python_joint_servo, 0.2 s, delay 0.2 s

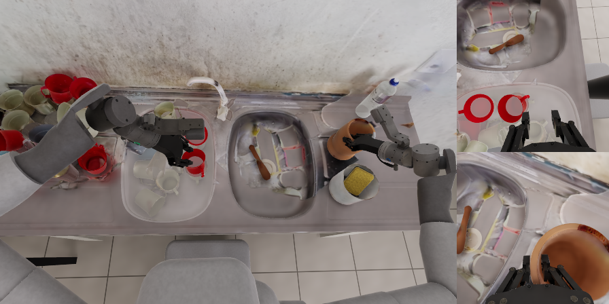R joints 54 81 -57 -72 53 31 49, 514 -483 258, 59 34 -73, 50 -86 0, 16. L joints -119 47 105 -100 -65 44 -60, 392 58 372, -1 -55 -84, -100 -1 2, 32. Camera 135 2 1046, 37 -7 -93, -1 -100 8
right.servo_j([0.945, 1.420, -0.998, -1.254, 0.917, 0.546, 0.849])
right.gripper.move(0.016)
left.servo_j([-2.078, 0.818, 1.841, -1.739, -1.140, 0.768, -1.042])
left.gripper.move(0.032)

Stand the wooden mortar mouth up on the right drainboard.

right.servo_j([0.921, 1.409, -1.009, -1.241, 0.930, 0.515, 0.829])
right.gripper.move(0.000)
